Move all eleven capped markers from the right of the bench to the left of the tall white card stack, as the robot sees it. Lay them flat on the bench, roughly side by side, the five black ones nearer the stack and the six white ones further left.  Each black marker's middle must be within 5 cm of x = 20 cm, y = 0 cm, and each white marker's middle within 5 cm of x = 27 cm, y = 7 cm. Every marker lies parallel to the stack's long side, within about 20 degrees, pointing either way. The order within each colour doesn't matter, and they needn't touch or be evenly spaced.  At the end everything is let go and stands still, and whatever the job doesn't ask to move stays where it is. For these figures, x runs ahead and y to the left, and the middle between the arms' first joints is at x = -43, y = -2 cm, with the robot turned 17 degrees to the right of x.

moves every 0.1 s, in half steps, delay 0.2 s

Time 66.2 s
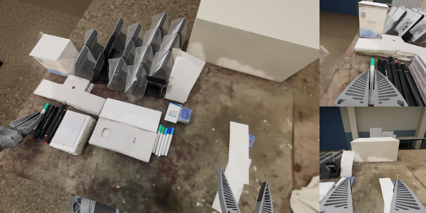C570 R566623242524537590596505472119e529585082 L377676300527561575596489474017e342596157

hold
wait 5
L502474498
L506446498
L541432489
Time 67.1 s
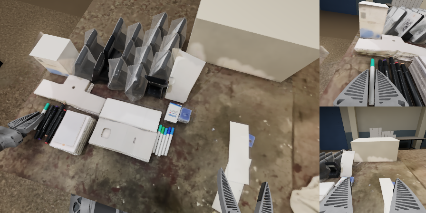C570 R566623242524537590596505472119e529585082 L377674301527561575596489474016e342596157

L574430478
L588442473
L584454475
L576466480
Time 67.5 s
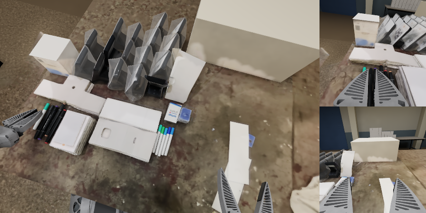C570 R566623242524537590596505472119e529585082 L388660298526561575596489475016e342596155

L572470484500502500500
L573476486
L577482486500502502500e533534519
L577488486
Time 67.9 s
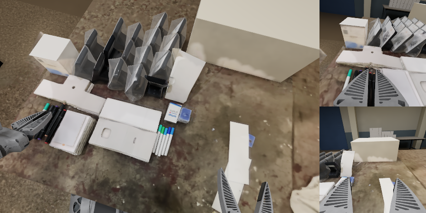C570 R566623242524537590596505472119e529585082 L404654294526562574596490474016e347602157

L577488490
L577492488498502500505
L577492488498502500505
L577490490500502500504e526514526
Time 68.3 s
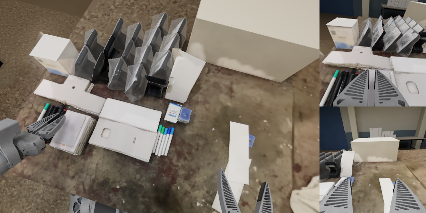C570 R566623242524537590596505472119e529585082 L417653291526563573596491474017e353607160

L577492490e522508526
L569488495
L573488494
L577490490
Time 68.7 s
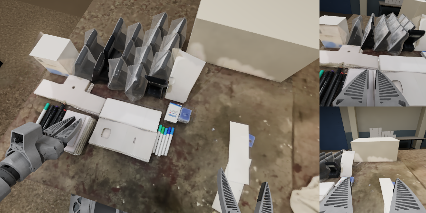C570 R566623242524537590596505472119e529585082 L433653289526564573596492473020e360612166

L575492488e538514527
L573494490500502500505e538512529
L569492493500500500505
L571494492
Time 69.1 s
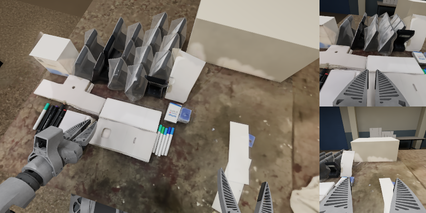C570 R566623242524537590596505472119e529585082 L447653286526564572596492472022e368615170

L571494490
L571496490500502500500
L571496492
L569496491500500500505
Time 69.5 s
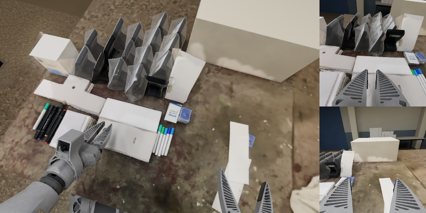C570 R566623242524537590596505472119e529585082 L461652284527564572596492472023e379618174

L571494492500500500505e572516504
L573494492e578514498
L582500480
L578502482
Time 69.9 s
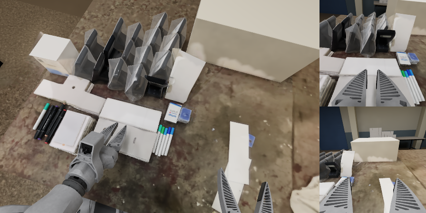C570 R566623242524537590596505472119e529585082 L475651282526564572596494471027e390620176

L571502488498500500500
L569504489e571504488
L569506488e572504480
L579522468
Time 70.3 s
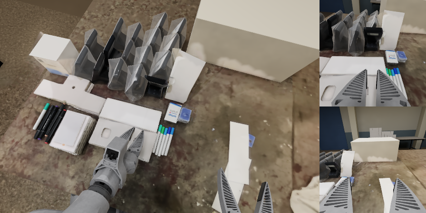C570 R566623242524537590596505472119e529585082 L488652281525564572596495471027e402621176

L571526472
L562532475498500500500
L556536474e552500474
L533522485e543502469
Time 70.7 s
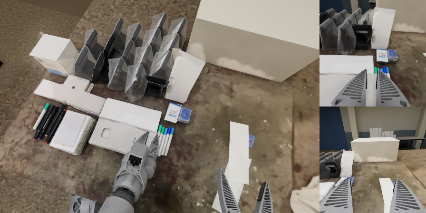C570 R566623242524537590596505472119e529585082 L503657275526565571595494470027e413621173

L538522477496498498500
L534524481
L532524482
L519516489
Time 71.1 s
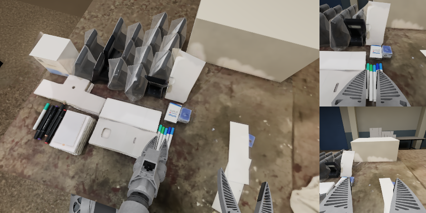C570 R566623242524537590596505472119e529585082 L510662271526566571595494471027e419621170

L517512491498498502500e523498484
L517512491e526498480
L521514486
L515512489
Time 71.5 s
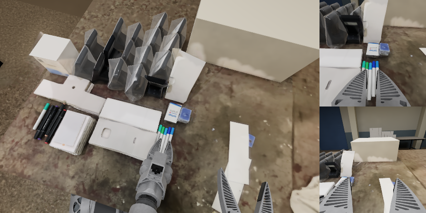C570 R566623242524537590596505472119e529585082 L514665270524566571596495472027e423620169

L511506493
L511506493
L511506493
L510506495
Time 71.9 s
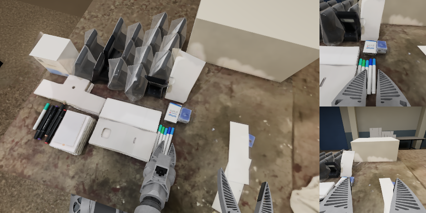C570 R566623242524537590596505472119e529585082 L516666269524567571596495472027e425620168

L508504497
L506502496e509500489
L504500498e507500489
L502504494
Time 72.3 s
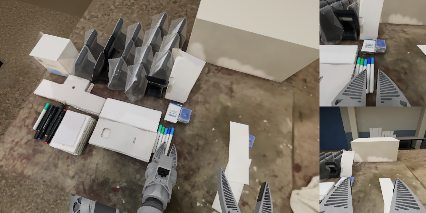C570 R566623242524537590596505472119e529585082 L517667269524566571596495472027e425619167

L500504496
hold
hold
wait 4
L500512500500500500508
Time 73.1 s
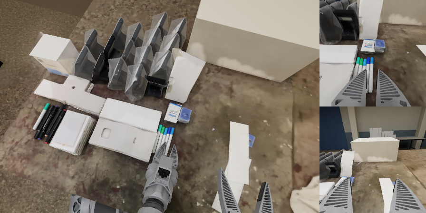C570 R566623242524537590596505472119e529585082 L517667268524566571596495472027e426620166

L500524500500500500508
L498528502
L500526504
L501518510
L503510514
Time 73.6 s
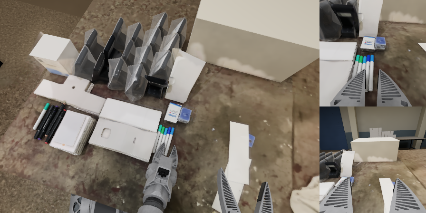C570 R566623242524537590596505472119e529585082 L517673268524567570596495472034e425620167

L503504518
L505502518
L506500521
L506498523
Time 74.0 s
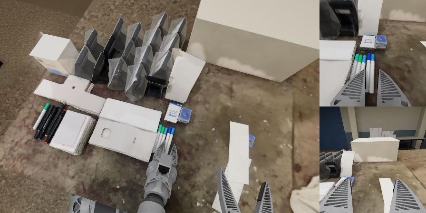C570 R566623242524537590596505472119e529585082 L518675270524567570596495472034e425619168

L510498521
L515500519
L515498519
L500500500
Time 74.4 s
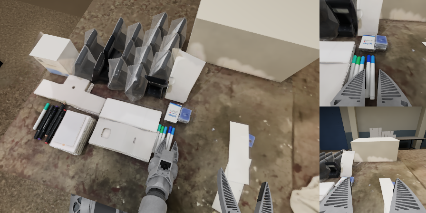C570 R566623242524537590596505472119e529585082 L520676273524567570596495472034e426618171

L500500500
hold
hold
hold
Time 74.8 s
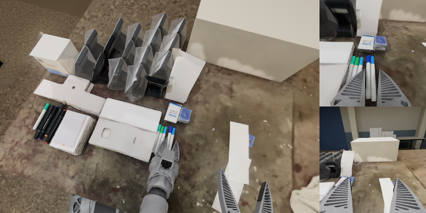C570 R566623242524537590596505472119e529585082 L520676273525567570596495472034e427617171

hold
L500498502500500502496
hold
L500498502500500500482
L500498502500500500484
L500498502500500500492
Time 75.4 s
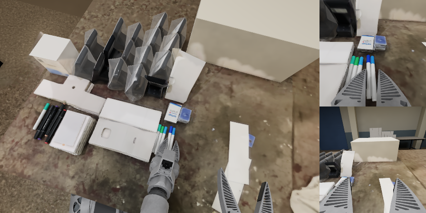C570 R566623242524537590596505472119e529585082 L520676273524567570596495472023e427617172

L500498502500500500493
L500500500500500500493
L500498500
L500494500
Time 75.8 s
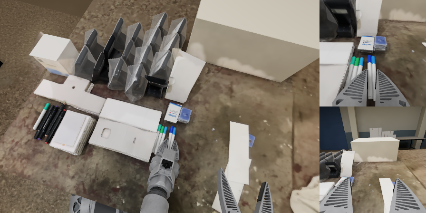C570 R566623242524537590596505472119e529585082 L520676273524567570596495472022e427617172

L500478500
L500466500e497496510
L502450498e503496508
L498438504
L504460502
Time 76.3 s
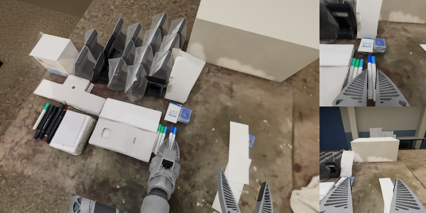C570 R566623242524537590596505472119e529585082 L520670273524567570596495472022e427617172

L506484498
hold
hold
hold
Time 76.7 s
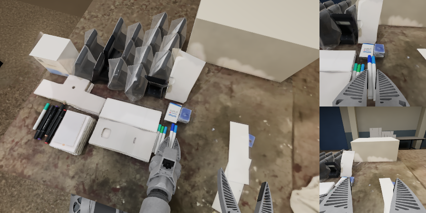C570 R566623242524537590596505472119e529585082 L520665273524567570596495472022e427617173

hold
L480484504
L457470511498502498490
L437464515
L431460514500502500504
L433466515
L433474515500502500490
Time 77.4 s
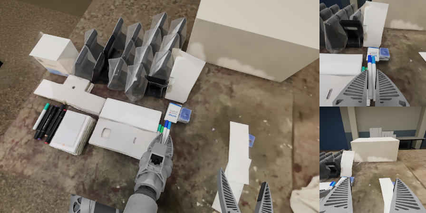C570 R566623242524537590596505472119e529585082 L509657276526567570595494471022e423618172

L433482511
L433486511500502500504
L433494509
L431498509
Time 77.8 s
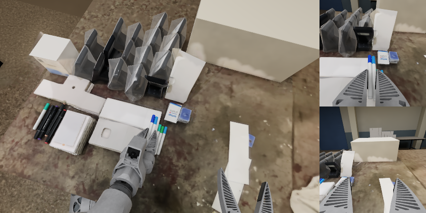C570 R566623242524537590596505472119e529585082 L495652279527567569595493470021e416621172

L431502509500500500490
L431504509
L431506509500502500504
L429504508
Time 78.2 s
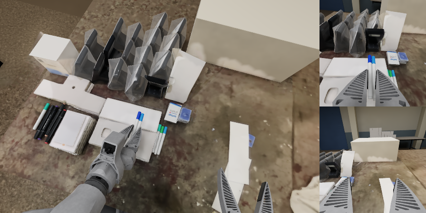C570 R566623242524537590596505472119e529585082 L481651282527567570595493470021e408622171

L429504508
L420502516
L422500516
L422500516
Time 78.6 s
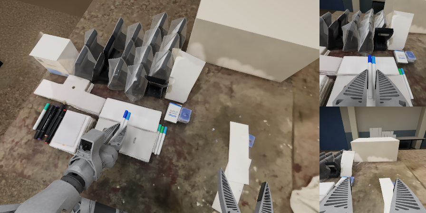C570 R566623242524537590596505472119e529585082 L468652283529567569595491469021e396623171

L423500514
L427500512
L427502512500500500500
L427502512
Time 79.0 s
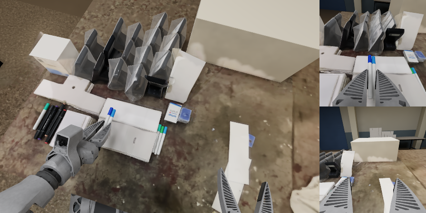C570 R566623242524537590596505472119e529585082 L453652286528567569595492470021e383620171

L427502512500500500490e414466501
L429500512e408456501
L412502521502498504504
L420502516
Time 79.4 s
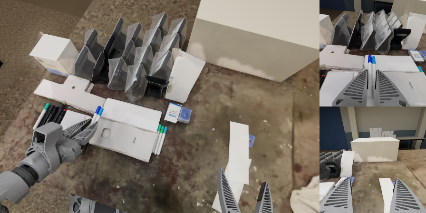C570 R566623242524537590596505472119e529585082 L440652287529567569595491469021e369616170

L425502514
L425504512e425442490
L423506512498500500500e423434490
L412502517
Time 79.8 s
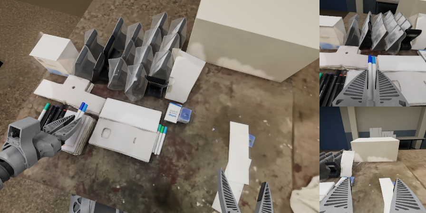C570 R566623242524537590596505472119e529585082 L426652290530567568594490468021e356608168

L418500518
L422504516
L423506514e455446482
L423506512e459444483
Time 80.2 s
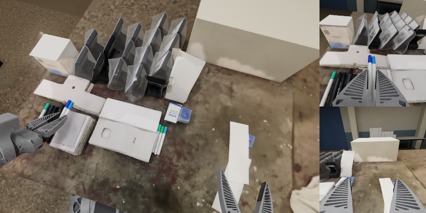C570 R566623242524537590596505472119e529585082 L411652293530567568594490468021e345597165

L421510514500500500500
L421516514
L423524514
L427528514
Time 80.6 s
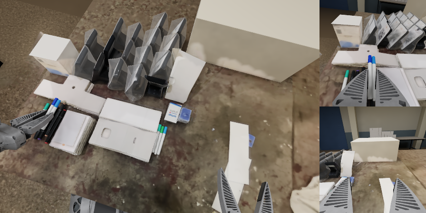C570 R566623242524537590596505472119e529585082 L397654295531567568594489468021e339589163

L431534512
L433536513
L435536513
L437534513
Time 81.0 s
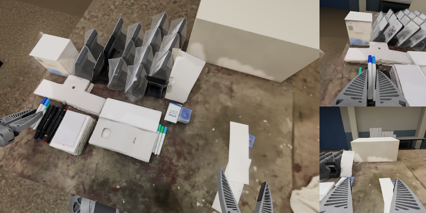C570 R566623242524537590596505472119e529585082 L384660298531567568594489468021e336584162

L457516513
L467516511
L469524510
L469524510500500498500
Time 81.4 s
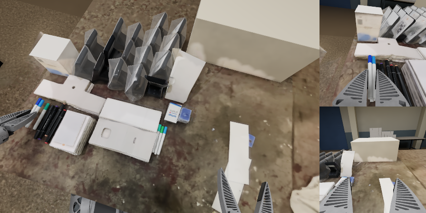C570 R566623242524537590596505472119e529585082 L375666299530567568594489468021e336583162

L479514508
L487512507
L496516504
L498516504
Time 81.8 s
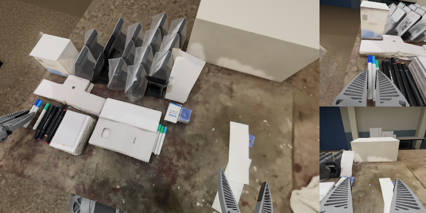C570 R566623242524537590596505472119e529585082 L371671300531567567594488468021e336584163

L500512504
L500508504
L500508504
L498508504
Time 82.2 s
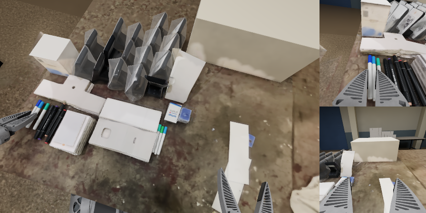C570 R566623242524537590596505472119e529585082 L371674300531567567594488468021e337585164

L498508504
L498504504e504512498
L500500502502502502514e504510496
L502506496500500500506
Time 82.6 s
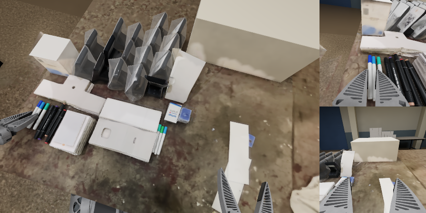C570 R566623242524537590596505472119e529585082 L370675301531567568594489468023e338586164

L502506496
hold
hold
hold
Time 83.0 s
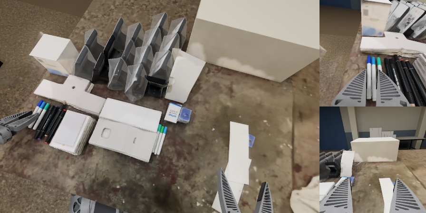C570 R566623242524537590596505472119e529585082 L371675301531567568594489468027e338586164

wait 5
L502472500
L506446498
L531438492
L553448486
L564458481500502502505
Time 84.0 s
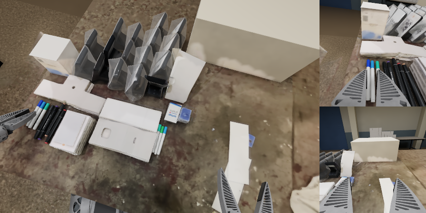C570 R566623242524537590596505472119e529585082 L373667301530566568594489469027e337585162

L566464481500502502505
L568468483498502500506
L569466486
L569464488502500500506e518534503
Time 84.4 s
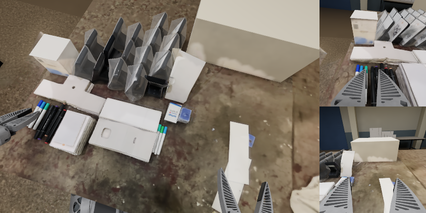C570 R566623242524537590596505472119e529585082 L385659297530567568594490469032e337587161

L573468488502500500505e522536506
L582484482500500498509
L577484486500500500507
L579488488500502500510
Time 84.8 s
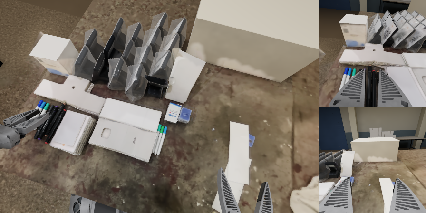C570 R566623242524537590596505472119e529585082 L399654294528567569595492470041e342594162

L581490490502502500508
L579490490502500498510e522520522
L581490488500500498508e520514524
L571486496502500500511
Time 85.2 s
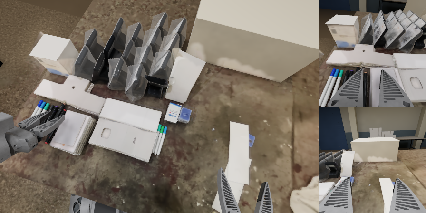C570 R566623242524537590596505472119e529585082 L414654291527568568595492470052e348600166

L575486494504500500508
L579490490502500500510
L581490488500500500507e532516531
L579488490502502500510e529510532
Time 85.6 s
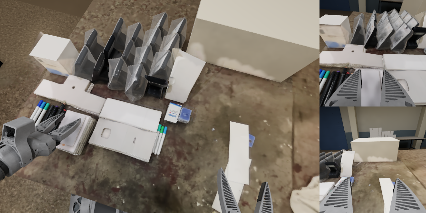C570 R566623242524537590596505472119e529585082 L429654289526568569595494471064e354605171

L570484500504500500507
L575486496502500498510
L577488494502500498508
L577494492502500500510
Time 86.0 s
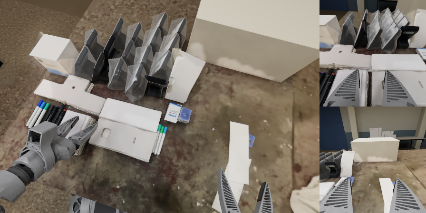C570 R566623242524537590596505472119e529585082 L441653287525567570596495471074e361609175

L573492494502500500507
L573490494500500498509
L573492494500500498507
L575492496502500498509
